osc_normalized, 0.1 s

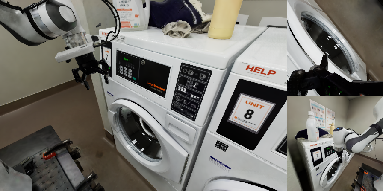R 412 106 -173, 7 -31 -95, -74 62 -26, 82. Camera 167 -404 144, 59 57 -57, 68 -73 -2

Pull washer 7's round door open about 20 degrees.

[0.018, 0.076, -0.119, -0.040, -0.024, 0.093, -0.98]
